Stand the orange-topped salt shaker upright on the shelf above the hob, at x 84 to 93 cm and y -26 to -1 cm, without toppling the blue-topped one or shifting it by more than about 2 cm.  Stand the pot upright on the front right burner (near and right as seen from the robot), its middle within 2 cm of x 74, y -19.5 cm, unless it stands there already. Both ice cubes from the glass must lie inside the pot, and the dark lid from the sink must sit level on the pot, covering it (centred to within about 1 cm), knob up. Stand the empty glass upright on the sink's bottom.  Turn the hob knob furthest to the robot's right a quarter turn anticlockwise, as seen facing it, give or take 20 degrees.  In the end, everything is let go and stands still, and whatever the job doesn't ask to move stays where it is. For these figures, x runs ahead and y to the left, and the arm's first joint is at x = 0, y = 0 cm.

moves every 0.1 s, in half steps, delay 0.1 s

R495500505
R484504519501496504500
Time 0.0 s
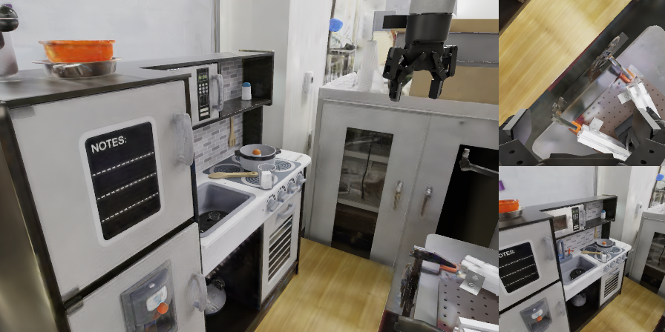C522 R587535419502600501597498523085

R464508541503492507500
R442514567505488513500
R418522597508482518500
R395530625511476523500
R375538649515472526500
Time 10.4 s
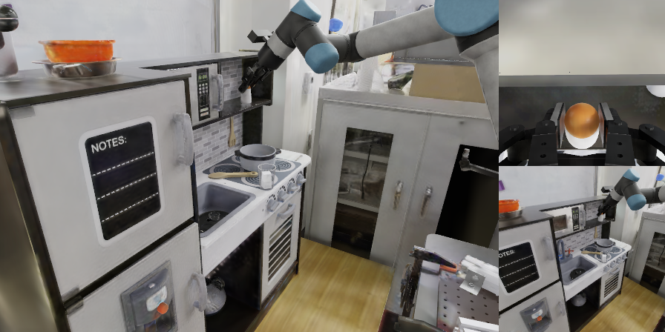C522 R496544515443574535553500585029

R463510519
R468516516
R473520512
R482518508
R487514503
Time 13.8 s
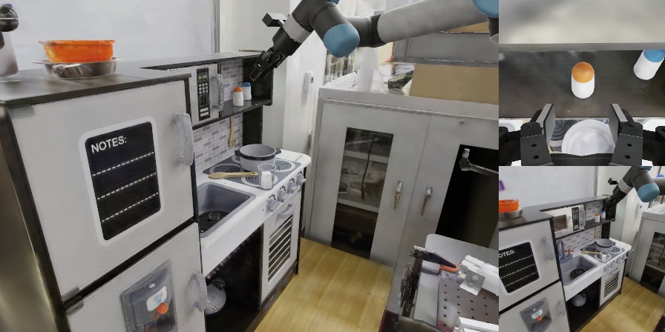C522 R506538507443575535553500585047

R474738470493504492500
R480766451493504492500
R489696459495504493500
R495702448495504493500
R498670451497502495500
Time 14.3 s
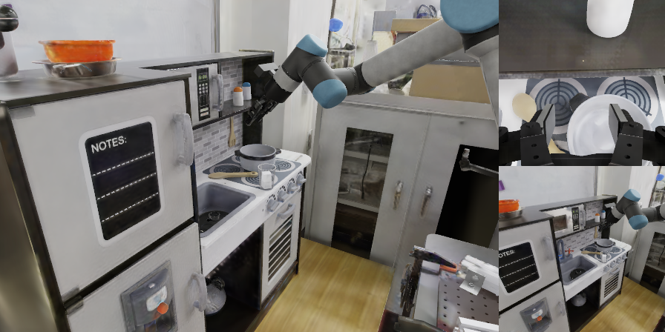C522 R503573502447577534554500584047

R500628461
R500586473
R499550484
R498528491
R499518494
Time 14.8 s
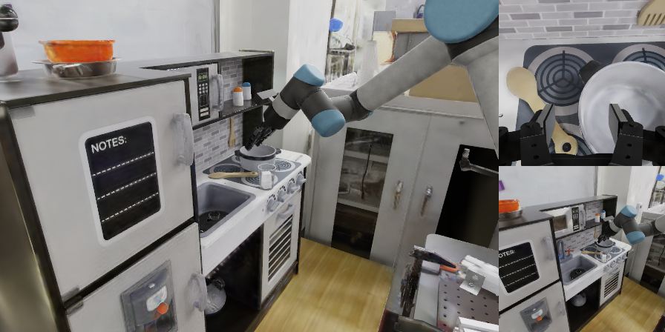C522 R503587498448578534555500584047

R499512496
R498510498
R498506498
hold
hold
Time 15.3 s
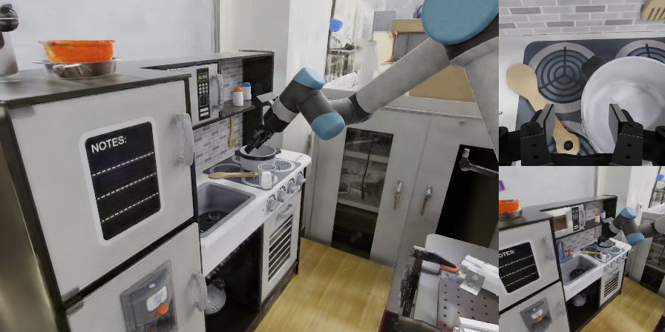C522 R503589497448579534555500584047

hold
hold
hold
R497506503500500500489
R494516507500500500489
R492524508500500500489
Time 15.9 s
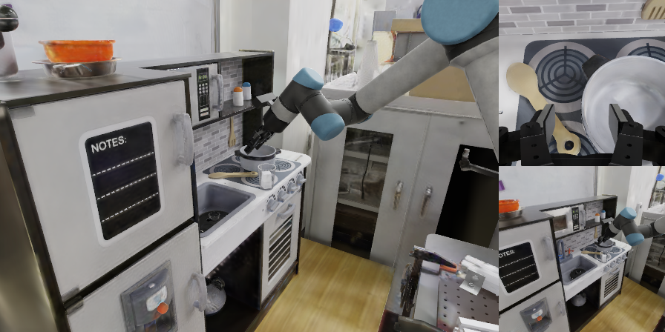C522 R503590497448579534555500584047

R487530512
R485534511
R485534513
R483536513
R483536513
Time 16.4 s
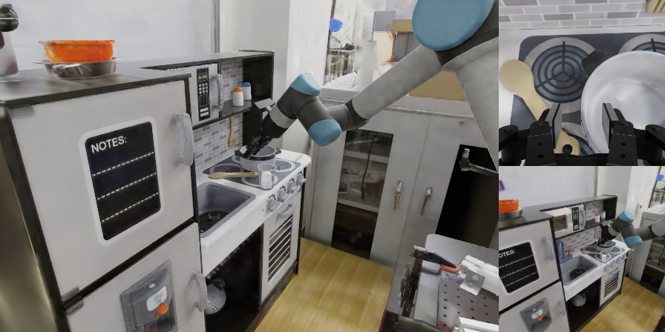C522 R501595498448579533555500584036

R483534513
R485530511
R488520510
R492512507
R495504505
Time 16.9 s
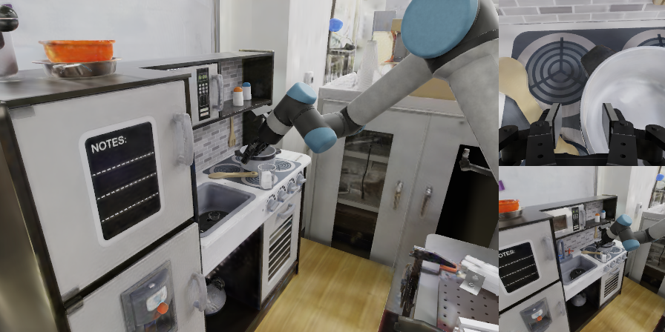C522 R499600499448579533555500584036

R497500503
R497498503500500500464
R497496503500500500464
R497496503500500500464
hold
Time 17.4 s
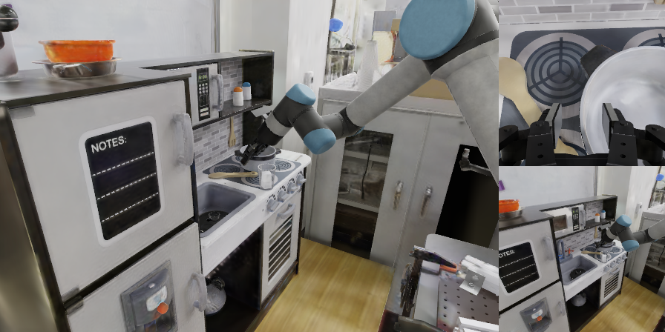C522 R499600500448579533555500584023

R500498500500500500478
R500500500500500500493
R508486500500500500493
R516472501500500500493
R528472504
R538472506
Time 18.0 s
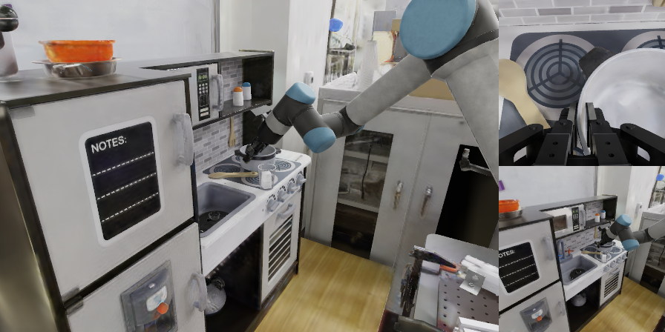C522 R500599500449579533555500584007

R544480505
R550486507
R552490507
R552492507
R552492507
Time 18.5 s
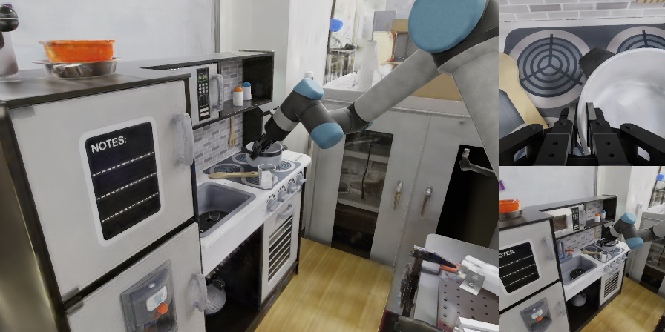C522 R506597501449579533555501584007

R552492507
R552494507
R552496507
R544504505
R538510504
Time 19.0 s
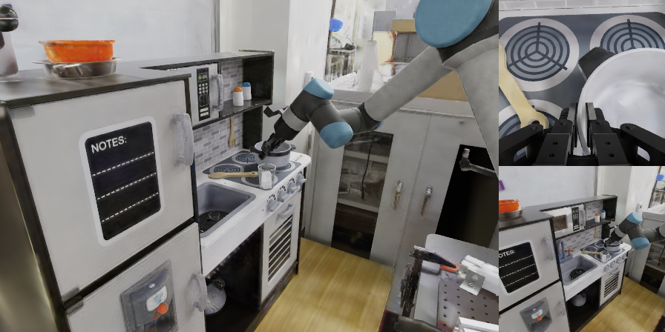C522 R513597502449579533555501584007

R530516502
R524518503
R516514501
R512512501
R508508500500500500523
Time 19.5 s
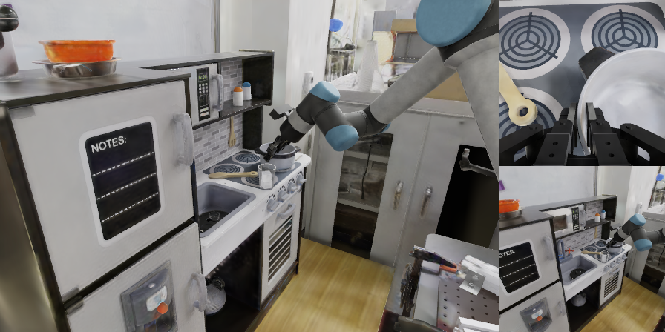C522 R516599503448579534555500584007

R506506499500500500523
R504504499500500500523
R504502499500500500523
R504502499500500500514
R504502499
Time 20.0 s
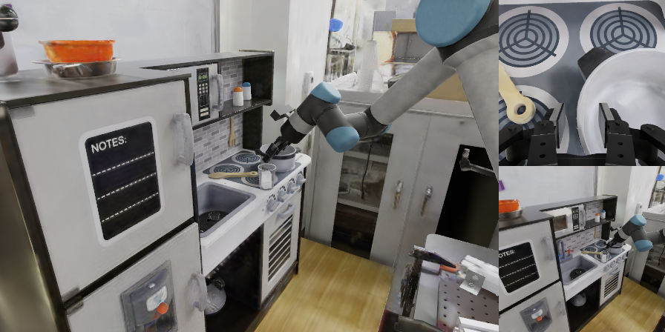C522 R517600503448579534555500584030

R510480494
R512460490
R516424473500500500540
R518394457500500500540
R515390448502500500540
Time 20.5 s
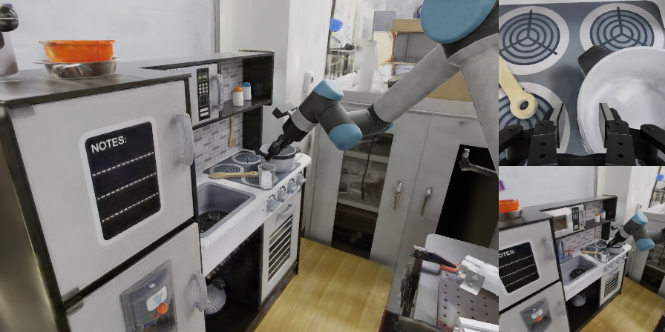C522 R519595501449579533555500584030

R512396445502500500540
R507422457502500500534
R504448470500500500518
R502468482500500500506
R500480490500500500506
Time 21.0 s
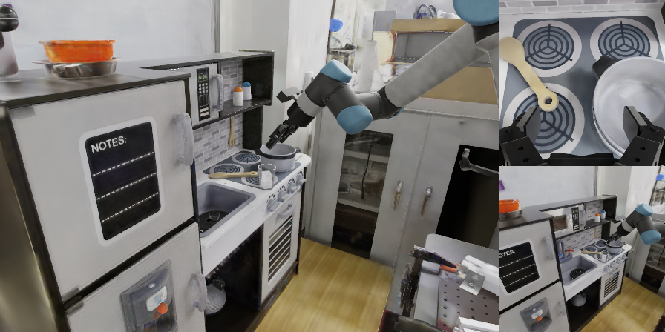C522 R521584495449579534555500584075

R497488493
R497490495
R497492497
R498494498
hold
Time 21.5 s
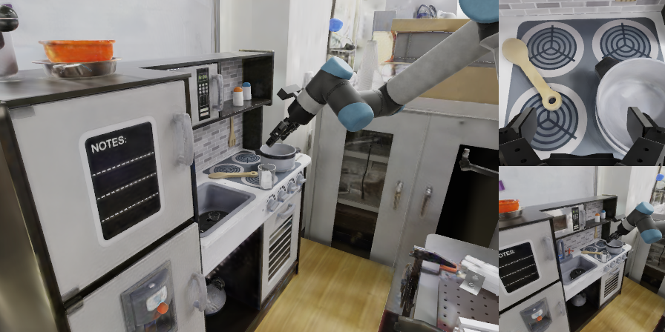C522 R521582494449579534555500584076

hold
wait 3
R499506487502494502500
R498518453502480509500
R498530403506460518500
R502534359509444524500
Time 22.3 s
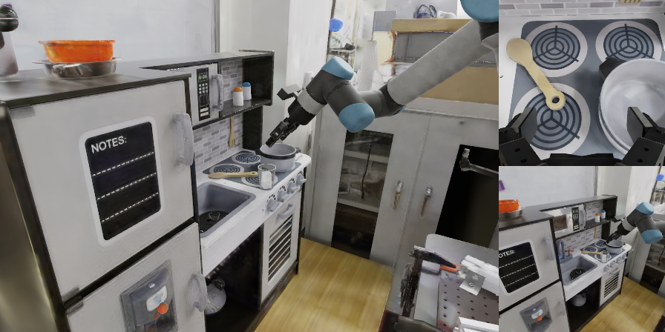C522 R520583491446578532551501586076

R507532336512438529500
R510522351512444527500
R510514390510460521500
R509506430507476514500
R506502462505488507500
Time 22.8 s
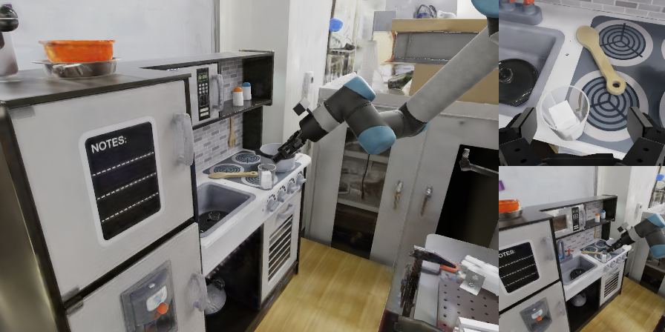C522 R521587470429568519526501597076

R504502482501494504500
R504502493
hold
hold
hold
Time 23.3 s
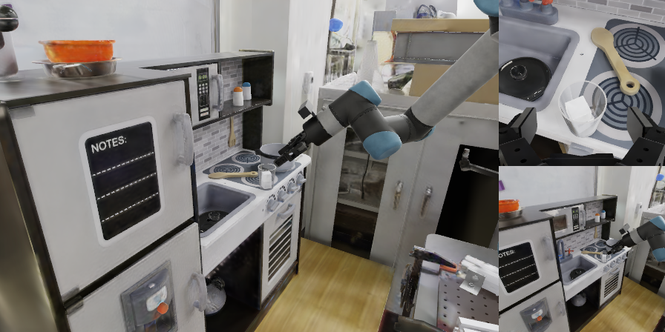C522 R521587468428567517523500597076

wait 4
R493508503
R487516503
R481524504
R476530505
R474534507
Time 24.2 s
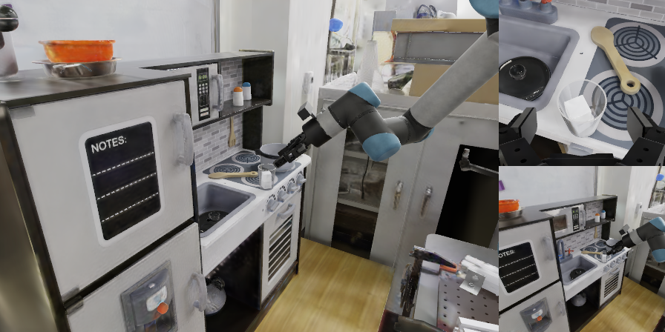C522 R520589468428567517523501597076

R474536507
R472538506
R472538506
R472538506
R470538506
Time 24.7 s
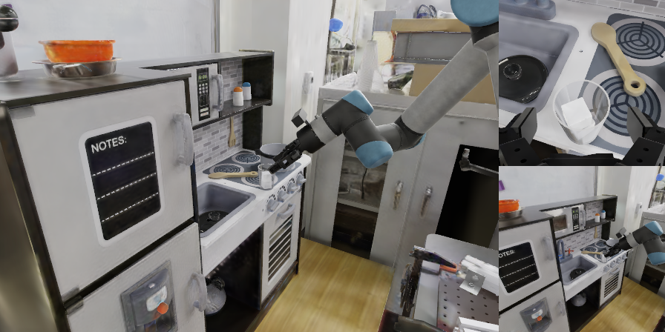C522 R517594469428567517523501597076

R472536506
R474534507
R481526504
R485518503
R489512502
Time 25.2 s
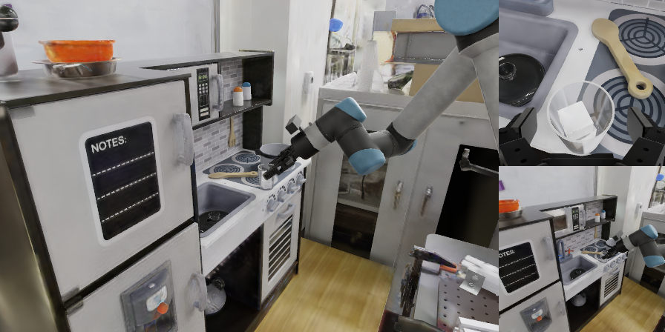C522 R513598470428567517523501597076

R494508501
R496504501500500500460
R496504499500500500460
R498502500500500500460
hold
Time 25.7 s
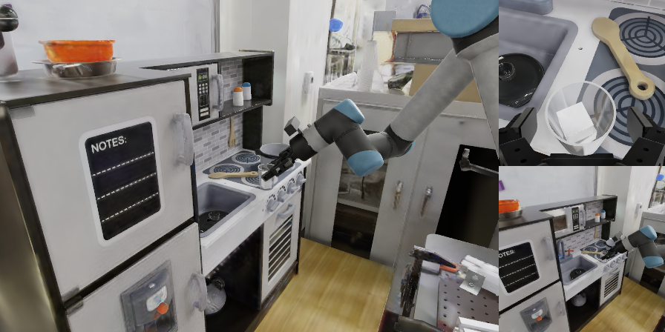C522 R513599470428567517523501597063

R500500500500500500460
R500500500500500500460
R500482500500500500460
R500466500502500498460
R506444522508496492490
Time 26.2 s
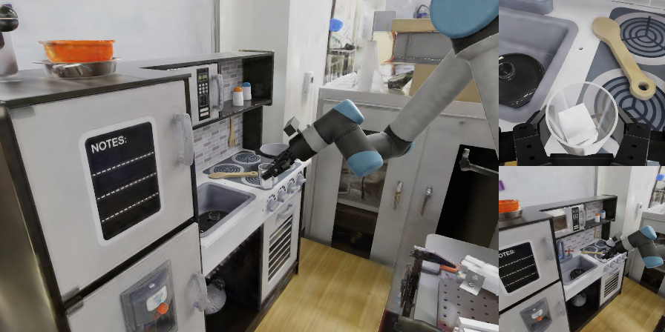C522 R513599470428567517523501597048

R510426541514492485490
R516416567522486476490
R520412586527482469490
R524412595530480468490
R525416600530478466490
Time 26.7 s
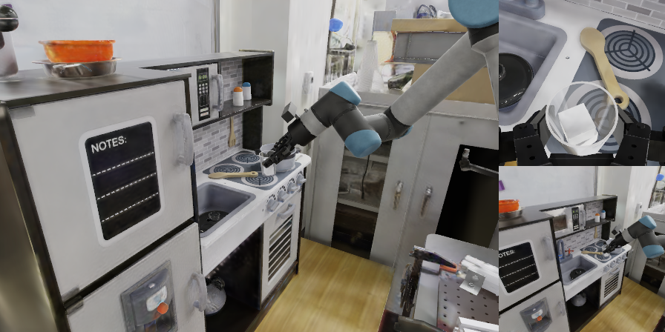C522 R514589478434573519517490598048

R524426587527482471490
R523438575522484474490
R518454551516490483490
R511468533511494488490
R508478518508496493490
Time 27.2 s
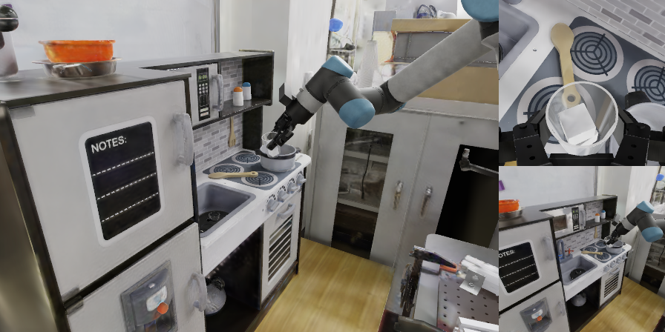C522 R517581489443579523507477597048

R506486511
R505488505
R503490503
R503492503
R502494502
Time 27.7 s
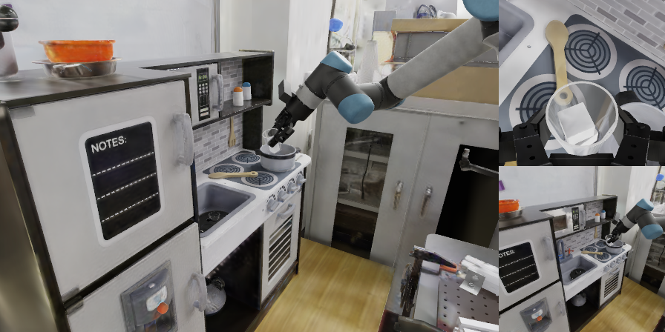C522 R517579490444579524505475597048

R502496500
hold
hold
hold
hold
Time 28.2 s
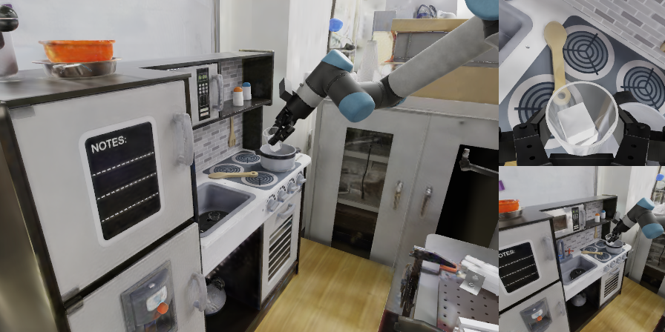C522 R518578491444579524505475597048

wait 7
R501504506503498497490
R503506513506494491490
R505508524514490483490
R507510534520486476490
R510510541525482471490
R509510545528480467490
R510512547530480466490
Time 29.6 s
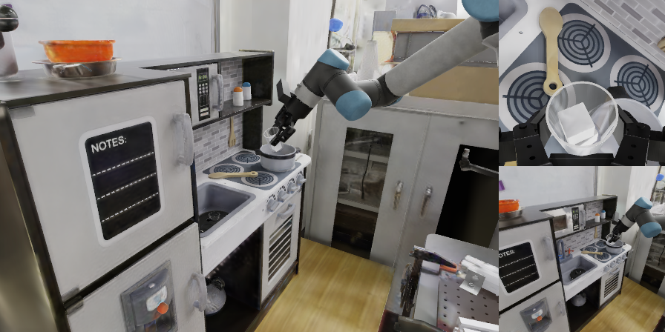C522 R519580495450582528496466594048

R510512547530478464490
R510512549530478464490
R510510549530478464490
R510510549530478464490
R510510549530480464490
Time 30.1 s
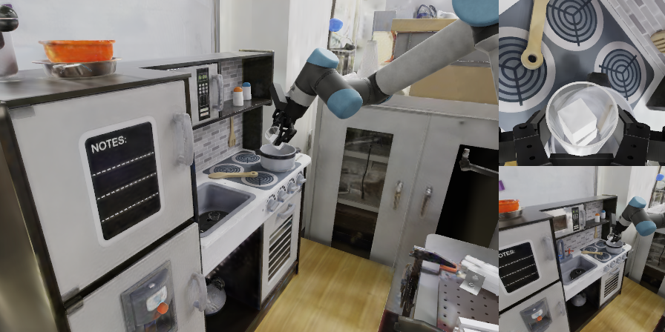C522 R521582502462585536479454586048

R510510549530480464490
R510510549530480464490
R510510549530478464490
R510508549530478464490
R510508549530478464490
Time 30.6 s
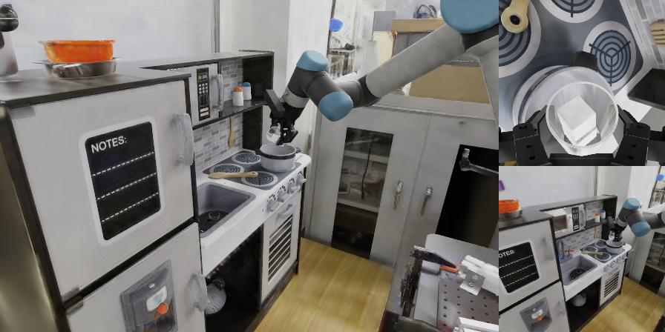C522 R523583509474585546461447575048

R510508549530478464490
R508508549532478464490
R508510549533478462490
R507512544535476461490
R506512540538474457490
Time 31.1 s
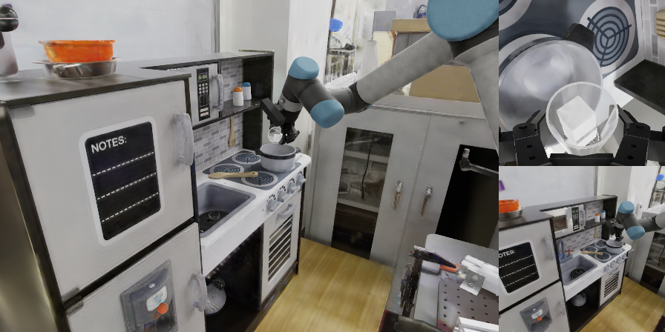C522 R525585516484580557443445561048

R505514532538474455490
R503514523541474454490
R501516516541474454490
R500516510541472454490
R501520506539472453490
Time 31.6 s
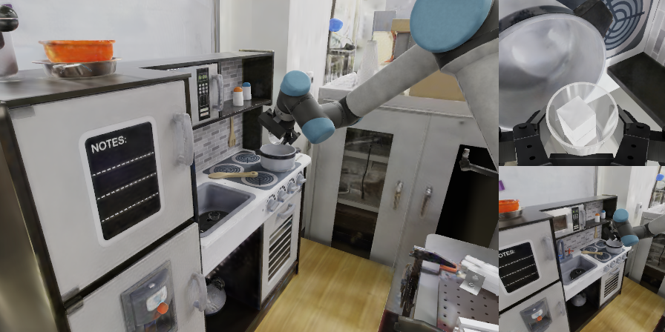C522 R525587520493570571423450541048

R500520502539472451490
R500520500539474451490
R500520500539474451490
R500520500539474451490
R500518500539474451490
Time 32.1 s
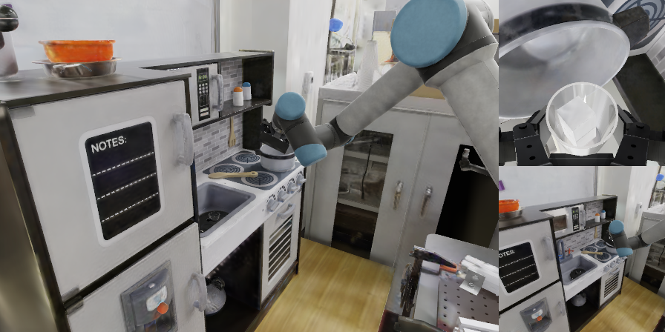C522 R525589521497555584408465519048

R500518498539474453490
R500516498538474455490
R500514498533478460490
R500510500528482467490
R500508500520488476490
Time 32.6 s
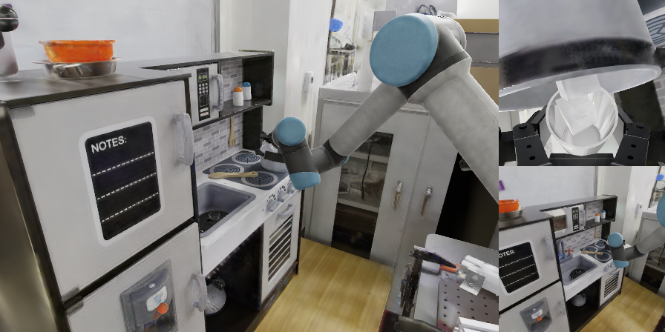C522 R525591521496538592401484502048

R498504500512492484490
R498502500506496491490
hold
R497498495496500501490
R496494489489504506490
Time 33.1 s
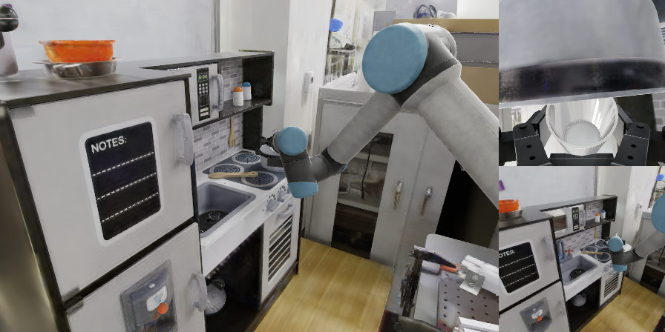C522 R525592520495534594400491498048

R495486476474508515490
R494476464465512521490
R494468454455514527490
R493464447448516530490
R494462443444518531490
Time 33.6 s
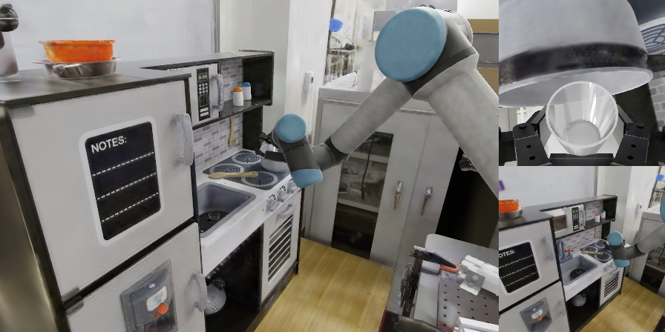C522 R524590516496548587402482505048

R494460441444520533490
R495460439442520532490
R497458440442520532490
R497458438442520532490
R497456440441520534490
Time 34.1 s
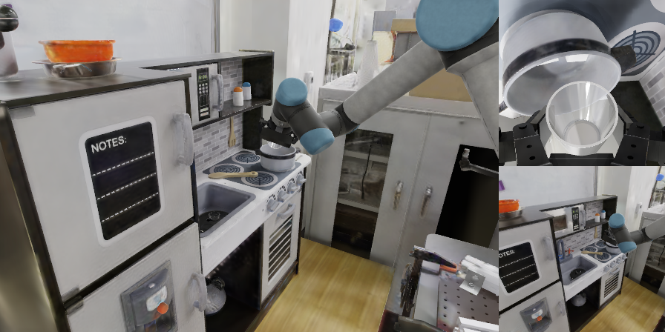C522 R523585508493571570407470521048

R496454442442520532490
R496454442444520533490
R497458450451518528490
R497462458460516524490
R498470473472512516490
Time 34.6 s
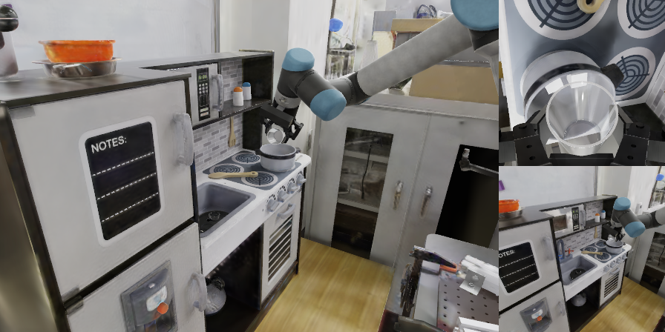C522 R522580499486587548415465539048

R499478484483508511490
R500482492490504506490
R500486498495502505490
R500488500
R500488502
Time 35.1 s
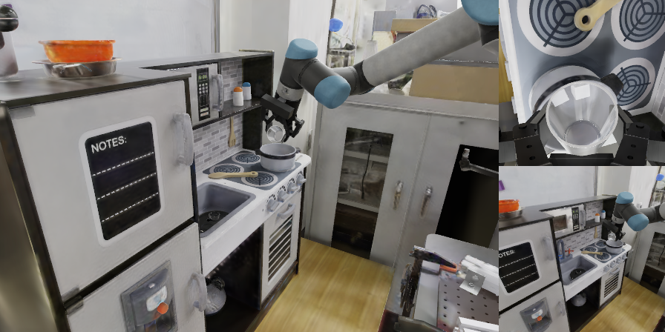C522 R522578497483590541418464544048

R502490502
R502492502
R502496500
hold
hold
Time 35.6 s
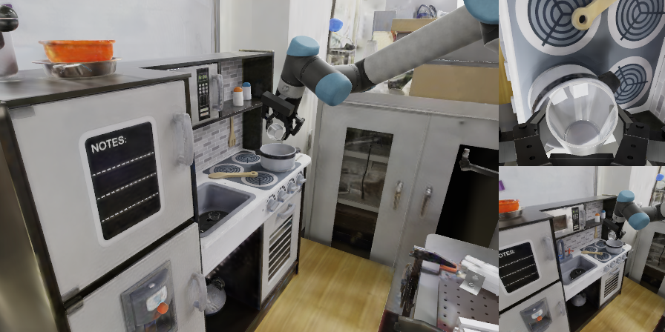C522 R522577497483590541418464545048

hold
hold
hold
hold
R500504500
R500504500
R498504500
R498504498
R498504498
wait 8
R493502496500502502490
R469512481494504511490
R434528457485508523490
R393544426472510537490
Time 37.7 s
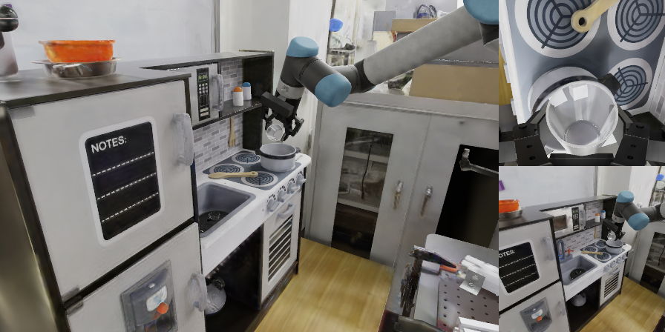C522 R520578496481590540420463546048

R354556390459516548490
R324564357444518558490
R305564324431522563490
R345548358442518549490
R343542339434518549490
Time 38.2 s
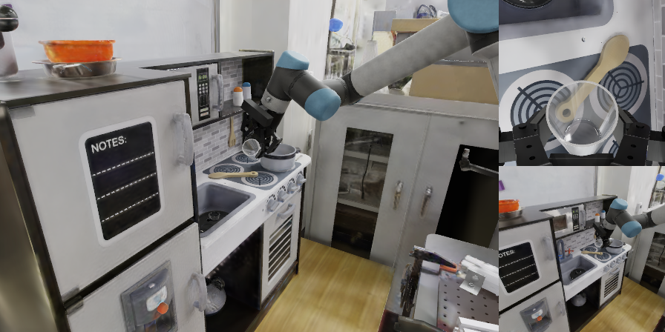C522 R497588476460589519435457563048

R344536323427518545490
R341532298416520545490
R376520336431514534490
R386514330428514529490
R399508335429510524490
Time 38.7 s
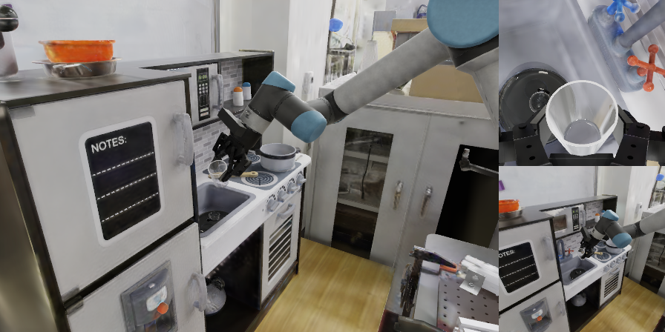C522 R476594450442581492450472582048

R409504337428510521490
R422500352435506517490
R443496385448504511490
R463494424466502507490
R477494456481502504490
